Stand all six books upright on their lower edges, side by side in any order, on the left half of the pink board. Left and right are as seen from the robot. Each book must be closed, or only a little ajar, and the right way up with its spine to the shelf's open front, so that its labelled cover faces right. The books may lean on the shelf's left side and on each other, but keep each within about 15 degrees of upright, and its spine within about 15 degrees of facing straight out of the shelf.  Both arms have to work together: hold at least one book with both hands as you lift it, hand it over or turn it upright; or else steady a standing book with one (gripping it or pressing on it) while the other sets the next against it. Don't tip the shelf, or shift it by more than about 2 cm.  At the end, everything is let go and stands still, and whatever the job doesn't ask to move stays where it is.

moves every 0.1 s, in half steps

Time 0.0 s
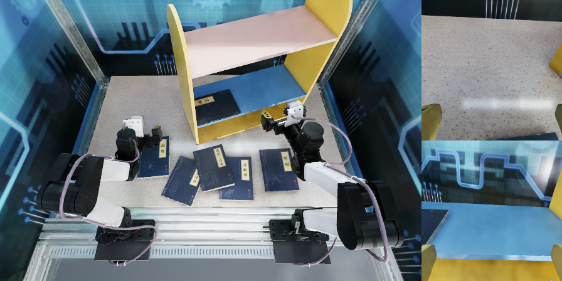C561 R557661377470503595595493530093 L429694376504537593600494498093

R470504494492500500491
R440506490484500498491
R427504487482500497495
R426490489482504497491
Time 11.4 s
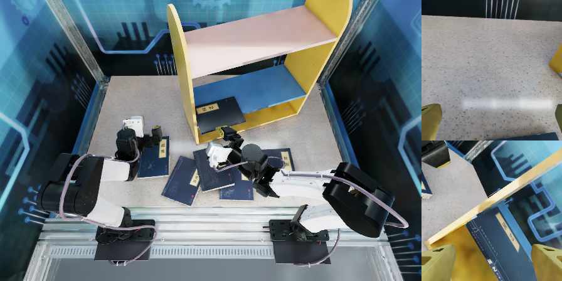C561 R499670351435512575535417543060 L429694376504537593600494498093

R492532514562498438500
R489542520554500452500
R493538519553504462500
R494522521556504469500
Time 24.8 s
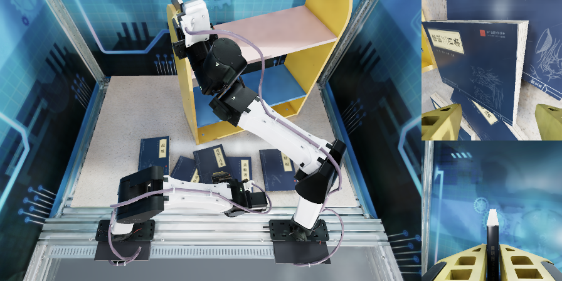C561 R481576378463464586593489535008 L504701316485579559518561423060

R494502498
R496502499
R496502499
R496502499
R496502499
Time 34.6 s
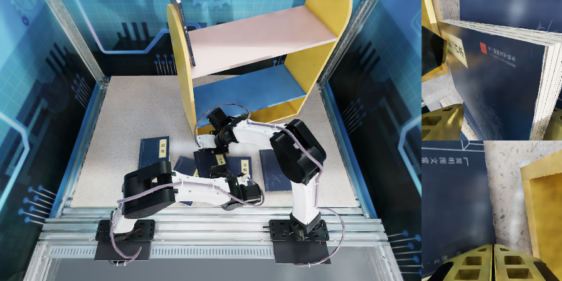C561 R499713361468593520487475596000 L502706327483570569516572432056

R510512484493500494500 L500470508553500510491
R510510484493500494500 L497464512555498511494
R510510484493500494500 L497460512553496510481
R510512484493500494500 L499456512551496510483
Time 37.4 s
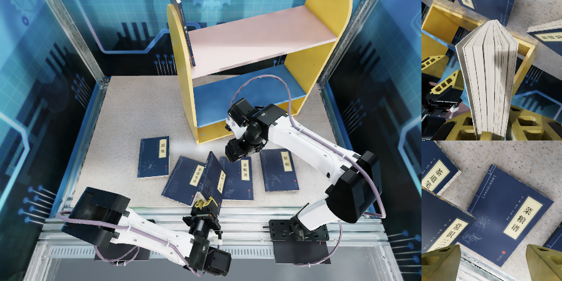C561 R521679336480598508588515544053 L496682301523531592412547506008

R510410501507564514507 L499480504506504500493
R499416504507564514500 L499482502505502495493
R492418506507564514500 L502486501503502495493
R481422509507562514500 L502494501
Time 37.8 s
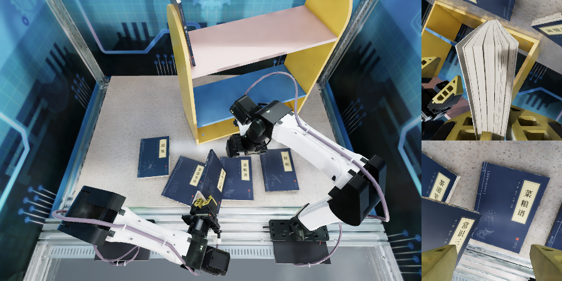C561 R522673334480598508597518517058 L496680301524529593412547508008

R471426509505562514500
R465432514505558512494
R467446516504554509494
R471454517504548507500
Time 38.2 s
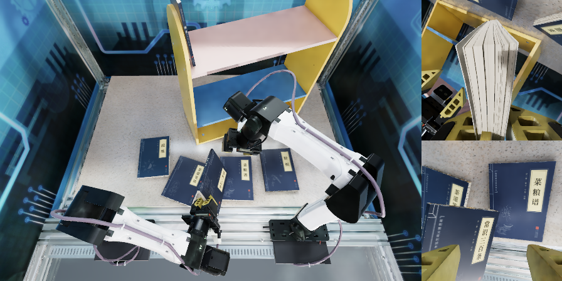C561 R517669334479598508597521493053 L496679301525528593412547509008

R481458518509536506500
R483456518511530507500
R481454518511528507500
R476454519510528509500
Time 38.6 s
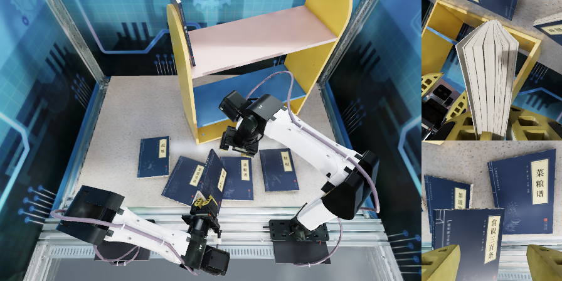C561 R515668334480598507596521479053 L496680301525528593412547509008

R475456518510530509500
R479456517511528507500
R483456516513522507500
R489458518515516506500
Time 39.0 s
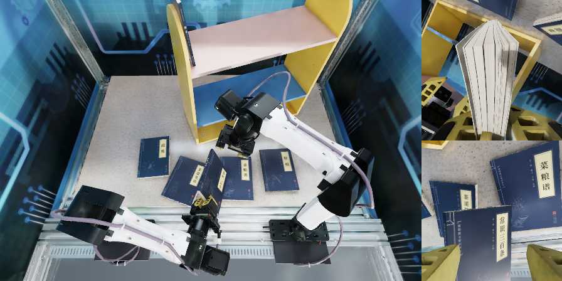C561 R513667334480598507593521470053 L496680301525528593412547509008

R493462519515510506500
R493462519515508506500
R493462519517506507500
R493462519517506507500
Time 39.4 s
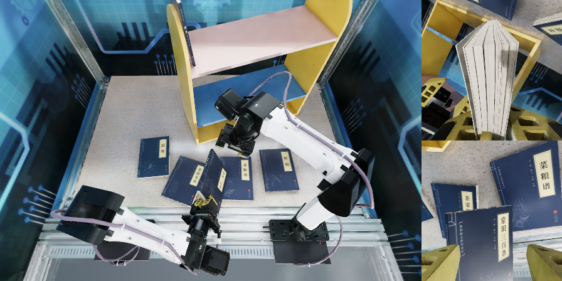C561 R513666334480598508592521468053 L496680301525528593412547509008

R493466517515504506500
R495474511512504503500
R498482506508502502500
R499488502
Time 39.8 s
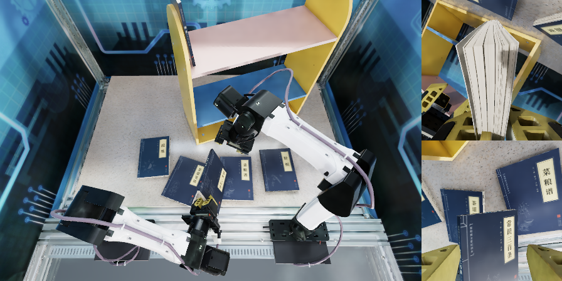C561 R512663336480597513591524467053 L496680301525528593412547509008

R500492500
R500492500
R501494498
R501494498
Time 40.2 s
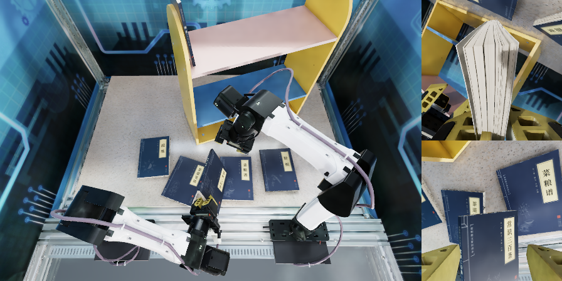C561 R512663336480597514591524467053 L496680301525528593412548509008

R501496498
hold
hold
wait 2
R494512492 L498500499510512542493
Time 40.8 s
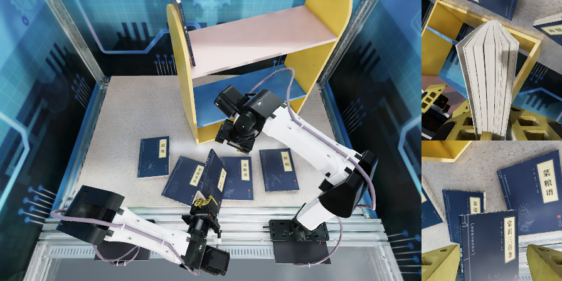C561 R512662336479597514591524467053 L496680301525528593412547509008

R489522487498498501500 L500500500522524582493
R484534481 L500500500532534620493
R482544483495500503500 L498500499538540638493
R474558487 L498500499528532607493
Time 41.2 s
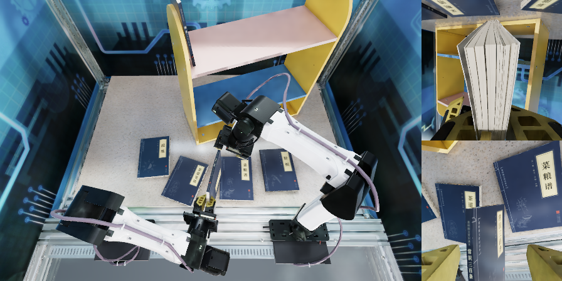C561 R511665333480597512592522469053 L496680301524529593403508523008

R469568492498502506500 L498500499518520571493
R467566493500502506491 L498500501510510540493
R465558499502502507491 L500500500506506524493
R470538504504504507475 L500500500504504518493
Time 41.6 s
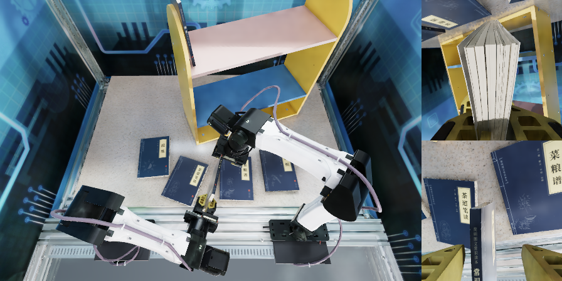C561 R509675329481598510592522469040 L496680301524529593407481530008

R479522509502504507479 L500500500503504513493
R485516509503504505465 L500500500501502511493
R492516508501502502475 L500500500500502506493
R497516505500502500492
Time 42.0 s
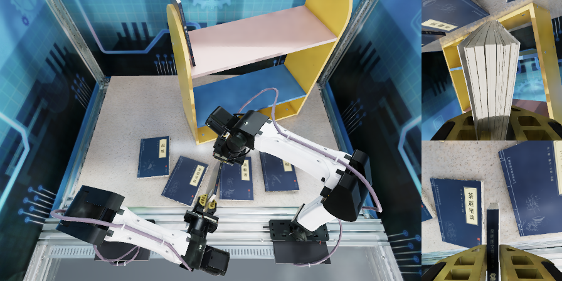C561 R507675330478597512592525468008 L496680301524529593408476532008

R498518506500502500493
R498516506500502500493 L499500498500500500515
R498514506500502500493 L499498498500500500515
R503484519511502497493 L495492486502500499534
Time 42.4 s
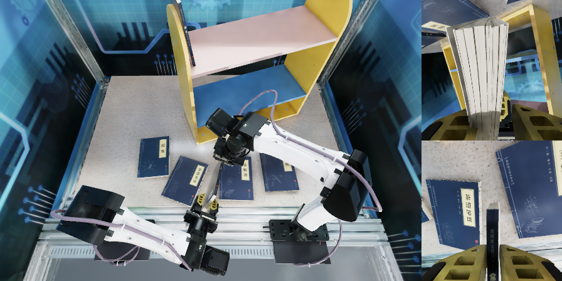C561 R507677330479597511592524468008 L496680301524529593408475532022

R504452532519504497493 L492490475500502500522
R507422537530502496493 L491488463501502498527
R509400536539498494493 L490490458501502498517
R514422518529496493493 L489500472500500500509
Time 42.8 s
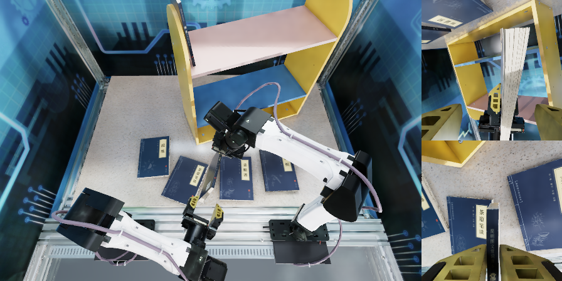C561 R506669336480594527591528470008 L496677296528528592409476534060

R523420506530494489493 L489506487
R530410504534490488493 L490508497
R526414503531490492493 L494510498
R524400504537490493493 L497510497486486465500
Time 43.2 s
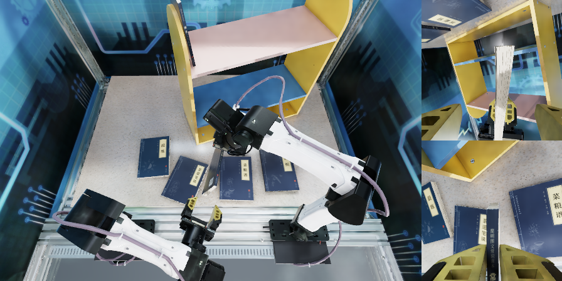C561 R508660337482590539593529476008 L494677295527527592409478534060

R528396503541490492493 L497510497476474427500
R524406502537490491493 L499510496473474422500
R527400501540490490493 L501510496469470407500
R529392501542490490493 L501510496466468396500
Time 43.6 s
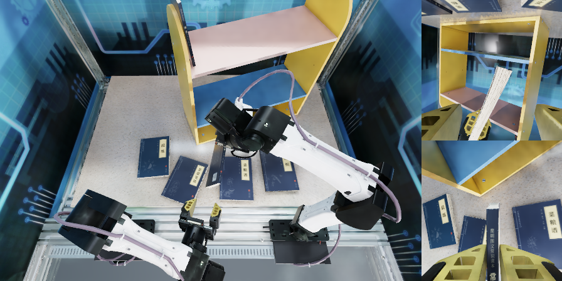C561 R509648338482583553594530485008 L494677295527527592404517523060

R527400501540490490493 L501510496468470402500
R530394498542492490493 L501510496465468398500
R532388496544494491493 L501510496465466391500
R530392496542494490493 L501510496465468398500
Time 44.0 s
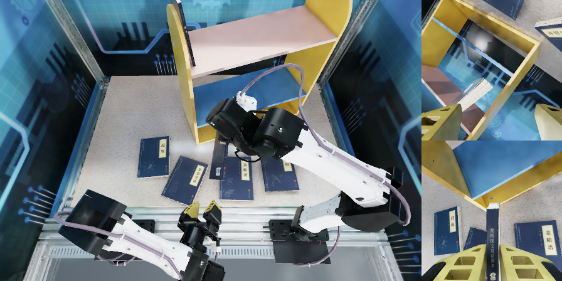C561 R510636337481572566595529495008 L494676295527527592422562505060

R530388496542496490493 L501510496466466394500
R532386496544496491493 L502510494465466391500
R532390496542496490493 L502510494466468396500
R533388494544498489493 L511516499466472425500
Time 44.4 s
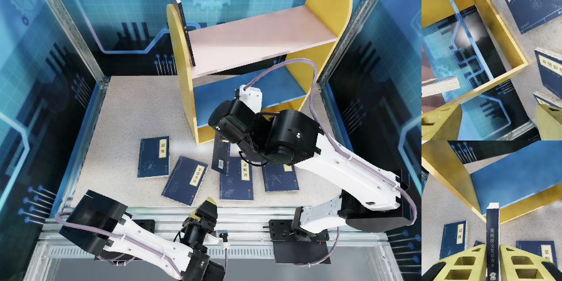C561 R510623335480560577596528504008 L493677295527527593460591485060

R533382494546498490493 L520524501466478456500
R533386494544500491493 L526530503465484474500
R532384498546500491493 L532534504461486481506
R531380500548500492493 L536536503460488487506
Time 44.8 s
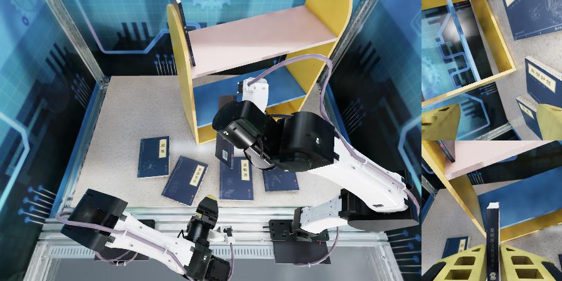C561 R511610334479546586597522512008 L495679297523534591471592473064

R527384501545500493493 L539530500461490490500
R522372504548500498493 L542526497459490489500
R519366505549500501493 L544528497459492491500
R519374505547500504493 L540530496463492492500
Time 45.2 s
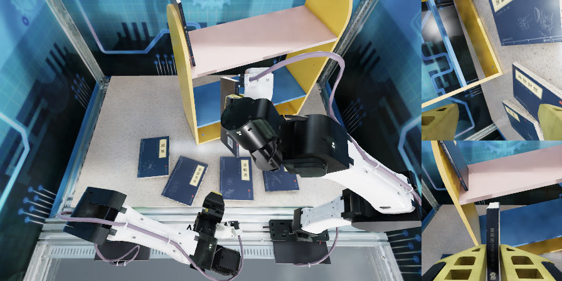C561 R512600334478532592597514518008 L499681299519545588474588461065

R516368508548498505493 L542534497460492494506
R513368512551498503493 L545536495460492494506
R509386513543498501493 L543536495462494494500
R504384518545496502493 L545540493462494494500
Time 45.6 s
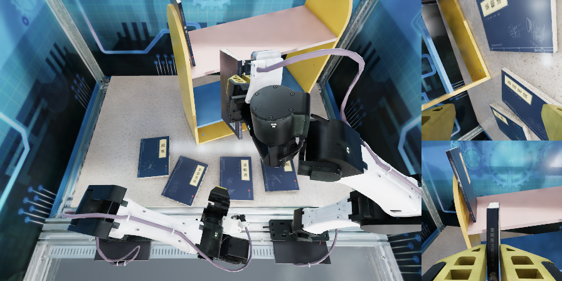C561 R511584335475511596597508524008 L502683301514557581477581447071

R502380523547496502493 L547542494460494496500
R503394519543494503493 L548538492462494494500
R499384520547488504493 L549542494460494494505
R495376519550484505493 L552546493460494494505
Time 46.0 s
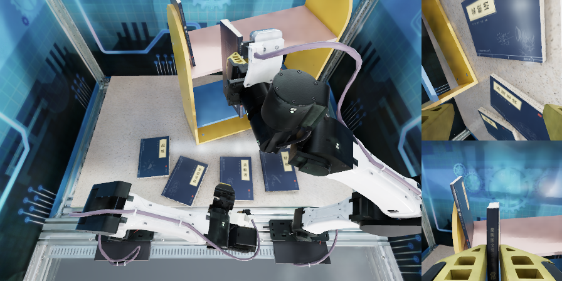C561 R511574341476495597597500524008 L506686302510568573478573435074

R496388515544484506493 L548542492465494493500
R482396522547482504493 L552548493461494492500
R465406530549480501493 L556552492456492493500
R450424549549480501493 L564560494453490492500
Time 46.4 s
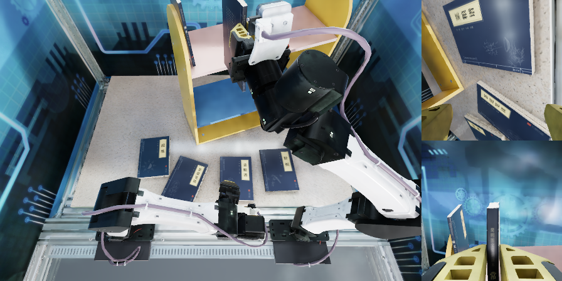C561 R512564347474479594597496526008 L510691304506577563481563425075

R441444552546480500493 L564562494453490492500
R445456537539480502493 L553556489461494492500
R450468524532480502493 L547548486465496491500
R459468514528482505493 L546542483470498490500
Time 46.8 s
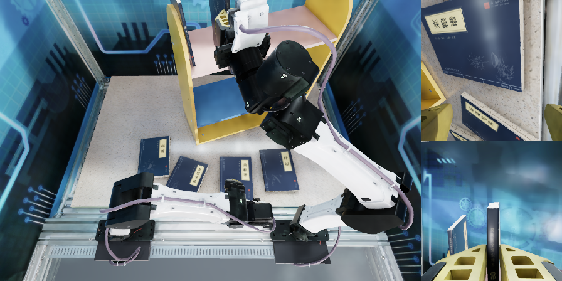C561 R505564357469470590595491529008 L514697305502585552484552416075

R470470511525486507493 L545538485472498488500
R474472512523488506493 L542534489476498488500
R477476510519490505493 L540532488478498488500
R478476506519490505493 L540528488480498489500
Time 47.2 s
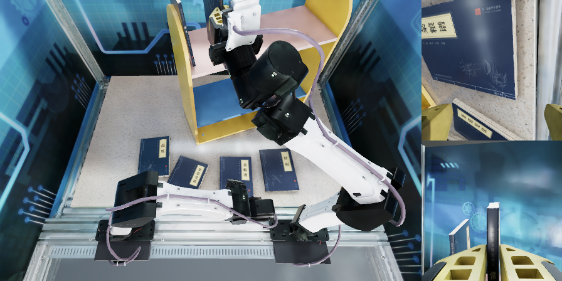C561 R502565360468467589595491531008 L515700305501588547486547413075

R480476505517490505493 L540528488482498489500
R481478503517492505493 L540526490482498489500
R482478506517492505493 L537526491482498489500
R482480506515492504493 L537526491482498489500
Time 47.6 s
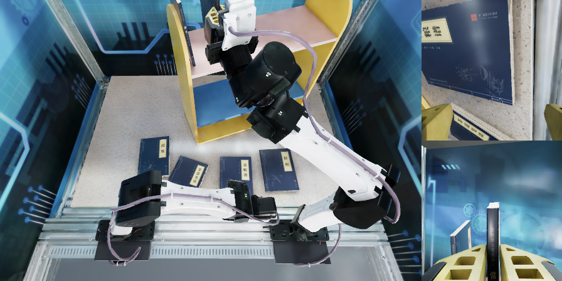C561 R500566362468465588595492531008 L516701305501590544486544411075

R485478502516492502493 L536522491485498488500
R488476497514492502493 L534520488487500488500
R489474493514492502493 L534518488487500488500
R492472492514492504493 L534518490489500489500
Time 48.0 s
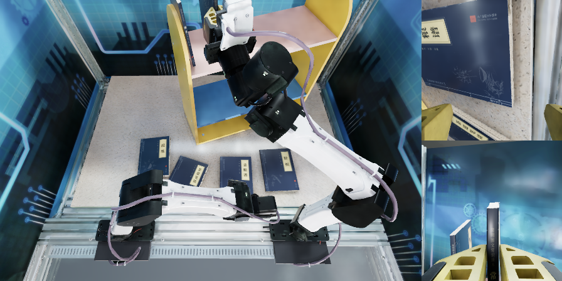C561 R500566363467465588594491532008 L517702305501590543487542410075

R492472492514492504493 L532518490489500489500
R492472492514492504493 L527516491490500491500
R493476494514494504493 L520510493492500492500
R495480495510496503493 L513504497495500495500
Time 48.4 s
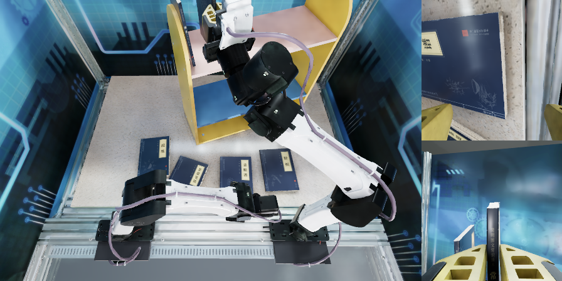C561 R498564362465461585594491534008 L520704304504592539488539409075

R499484496506498502493 L506500500
R501490496
R505492497
R505492497
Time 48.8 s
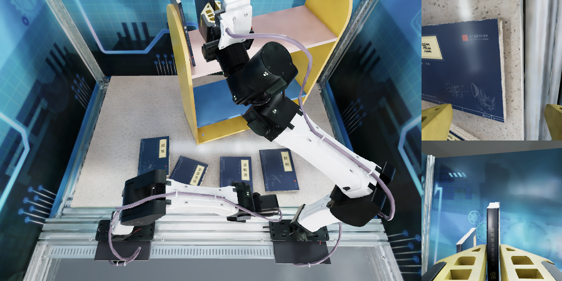C561 R498564362464459584593490535008 L520704304505592538489538408075

R504492499
R504494499
R504496499
hold
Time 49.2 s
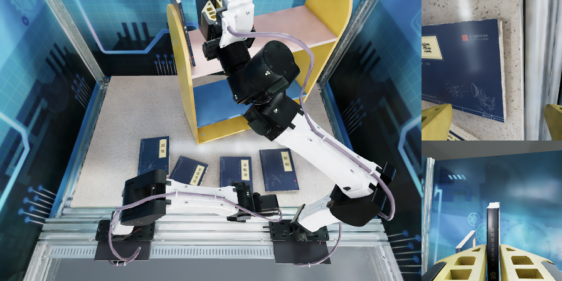C561 R498563362465458584593491534008 L520704304505592538489538408075

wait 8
R490520520500502500493
R478536538
R464552550502500501493
R453562554
R457552536
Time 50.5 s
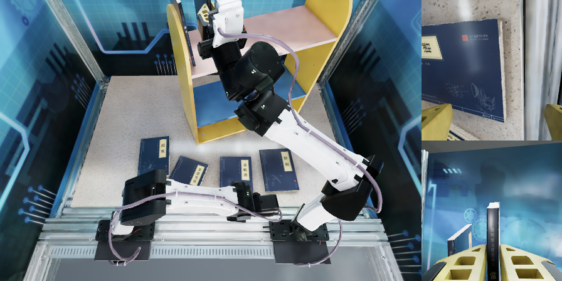C561 R495569369467460585594490532008 L520704304505592538489538408075

R457540522504494501493
R460528510508494502493
R461524506507494504493
R464526505506494502493
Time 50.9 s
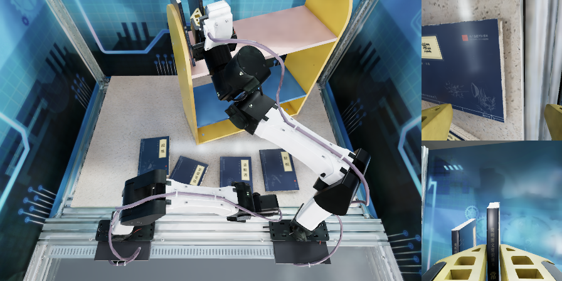C561 R491572372467458585594491532008 L520704304505592538489538408075

R464528505504496499493
R465526501505496497493
R465526499503496497493
R464526497503494495493
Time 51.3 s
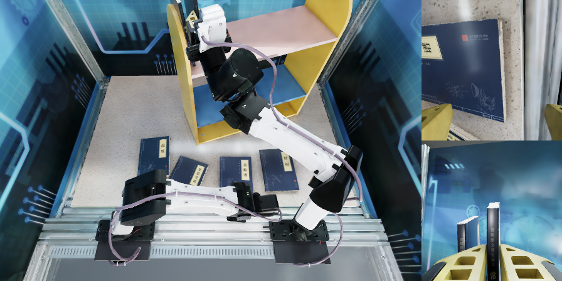C561 R489574374467458584594490532008 L520704304505592538489538408075

R470524496503494497493
R472524495503496497493
R470528494503496497493
R469532494501496496493
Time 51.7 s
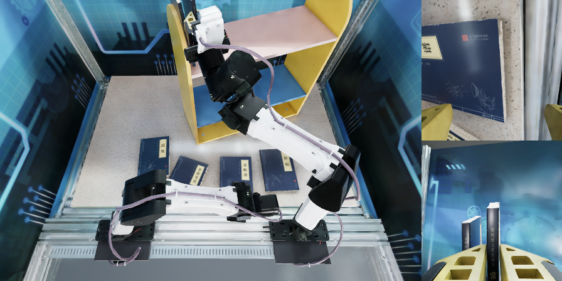C561 R488574373467457584594490532008 L520704304505592538489538408075

R470532496501496496493
R474530497501496496493
R480526499
R480524497
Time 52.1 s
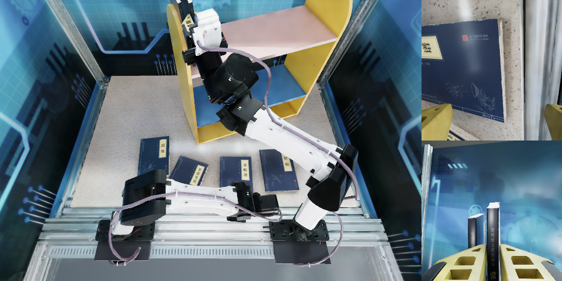C561 R487575373467457584594489532008 L520704304505592538489538408075

R480522497
R480524499
R482520499
R486514498
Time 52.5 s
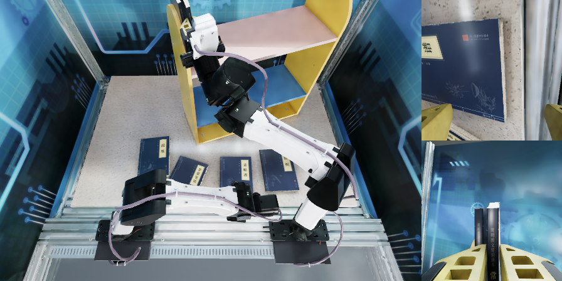C561 R485578373466457584594488532008 L520704304505592538489538408075

R492504498
hold
hold
hold
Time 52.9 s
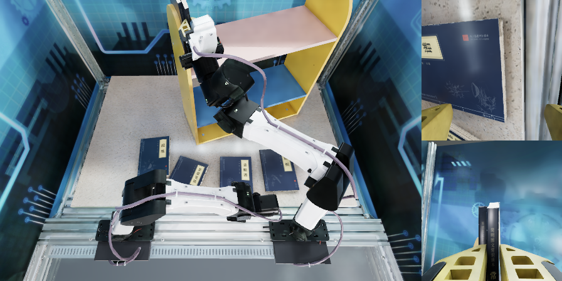C561 R484578373465457583594488533008 L520704304505592538489538408075

hold
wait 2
R501500498498500499517
R501500498498500499517
R504500493498500499532
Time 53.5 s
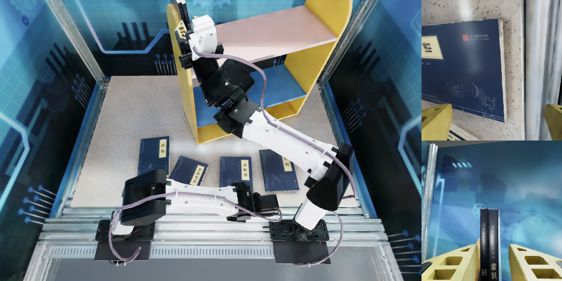C561 R484578373465456583593488534028 L520704304505592538489538408075

R505504491499500498518
R514504473499500498526
R523502452498502499517
R541504430494504500511
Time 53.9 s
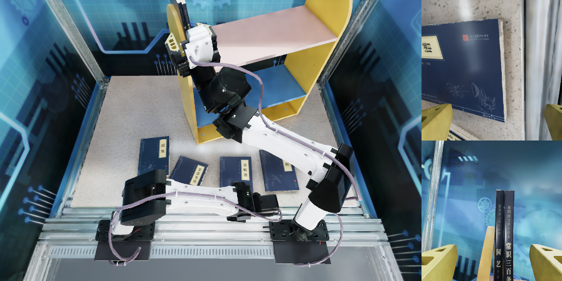C561 R482583371462459583592486536058 L520704304505592538489538408075

R563496419491508504500
R569490436492510508500
R571512459482516506500
R564548476473518501500
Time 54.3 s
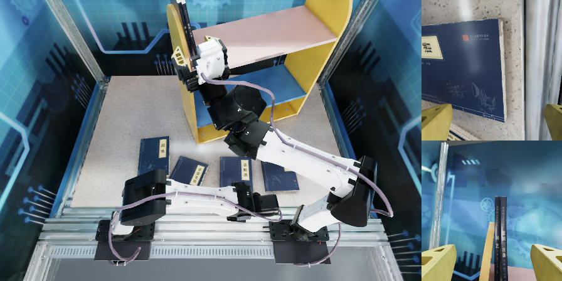C561 R487582359461460583592488538059 L520704304505592538489538408075

R551564487469516498500
R547580494464516497500
R547588502460516496500
R549594503458516495500
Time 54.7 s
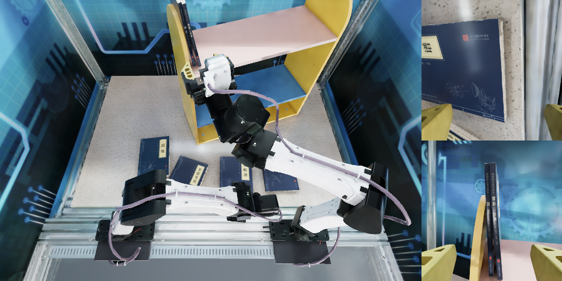C561 R492593356465473590594491534060 L520704304505592538489538408075

R549600503456516494500
R549602501453516496500
R550602499456516494500
R550606499454516494505
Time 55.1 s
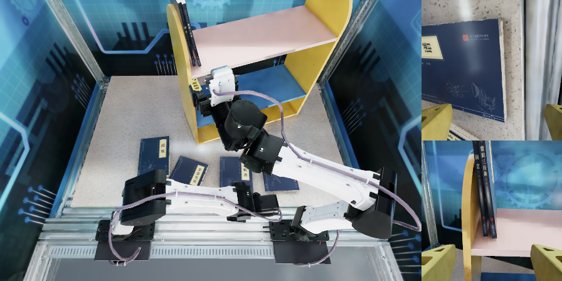C561 R496606356467490594594496532061 L520704304505592538489538408075

R552610499454518494505
R552606497456518494500
R556610498456518493500
R560610499456518493500
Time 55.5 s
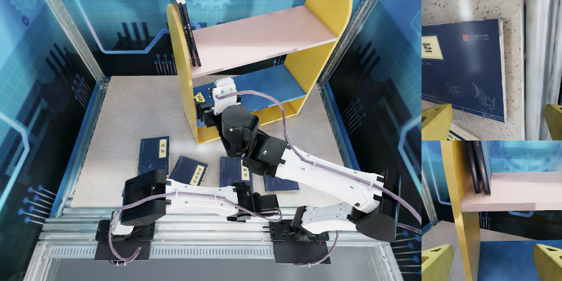C561 R498620355470509595595500531064 L520704304505592538489538408075

R562604500456520493500
R564604500456520493500
R565606499456520493500
R561604498458518493500
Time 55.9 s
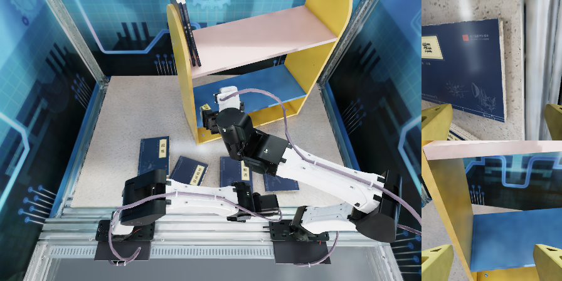C561 R503634356475527593597503525064 L520704304505592538489538408075

R559610497459516491500
R557612496457516491500
R555610496457516491500
R552612497457516491505
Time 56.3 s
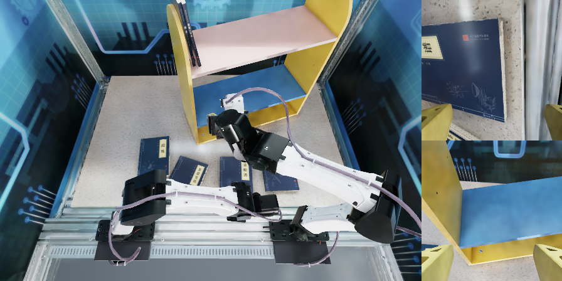C561 R508646356479542588598507520065 L520704304505592538489538408075

R551620497456516488505
R551622497456516486500
R551620495456514486500
R552618493456514486500
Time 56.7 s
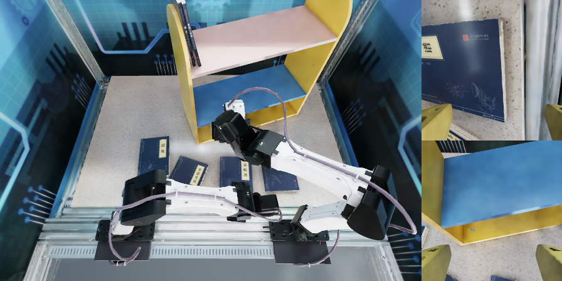C561 R511661357483558579598508515068 L520704304505592538489538408075

R552612493456516486500
R550612491456516486500
R551614489456516486500
R553608487456516486500
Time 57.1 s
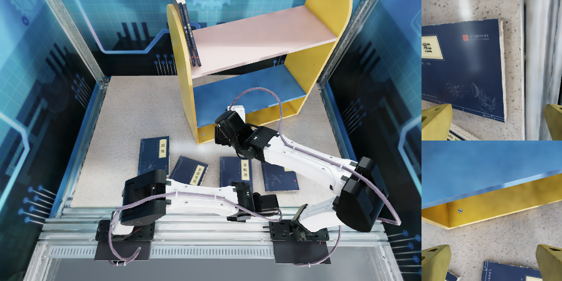C561 R514675358487572568599508510068 L520704304505592538489538408075

R553610487456516486500
R554610485454514486500
R552606483457514484500
R553606481457514484500 L501512502
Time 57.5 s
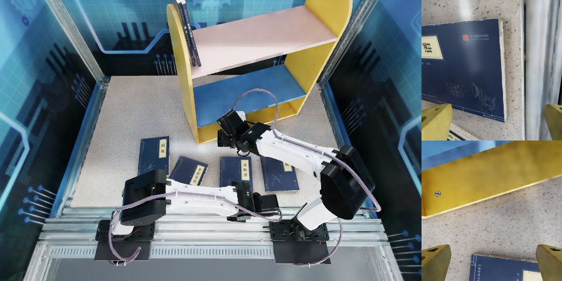C561 R518689359491583554600507505068 L520704304505592538489538408075

R551606478457514484500 L500524506
R549588478462514486500 L500528506
R545582477469512485500 L497542510
R542570476474510487500 L492552508
